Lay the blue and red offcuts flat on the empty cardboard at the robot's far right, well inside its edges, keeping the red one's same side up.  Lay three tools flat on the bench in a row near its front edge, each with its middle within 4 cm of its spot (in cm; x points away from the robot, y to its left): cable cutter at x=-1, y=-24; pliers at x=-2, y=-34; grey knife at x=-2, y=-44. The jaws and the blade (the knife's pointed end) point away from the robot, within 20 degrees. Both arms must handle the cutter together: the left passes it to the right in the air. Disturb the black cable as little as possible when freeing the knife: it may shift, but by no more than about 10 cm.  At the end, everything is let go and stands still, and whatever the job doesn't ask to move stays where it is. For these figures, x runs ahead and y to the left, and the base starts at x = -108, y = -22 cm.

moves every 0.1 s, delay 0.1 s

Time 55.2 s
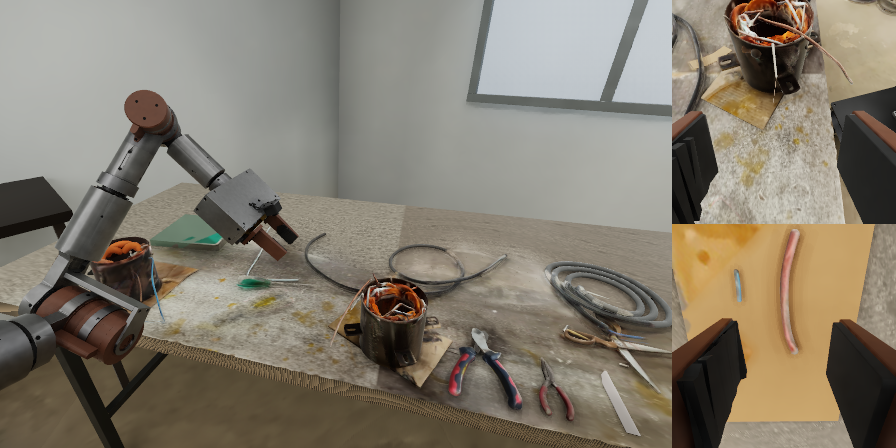C526 R718600346500600500569500572036e693556279 L479576378571568483476501403050e402578340 E500526

hold
hold
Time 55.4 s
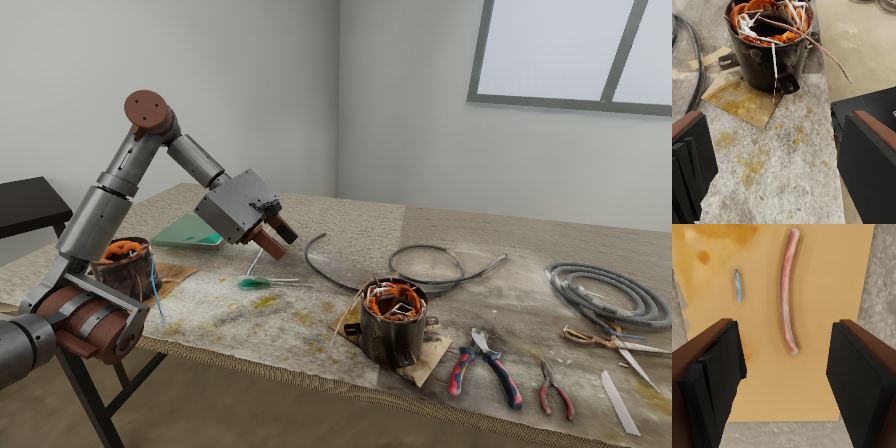C526 R718600346500600500569500573036e693556279 L479576378571568483476501403050e402578340 E500526

done
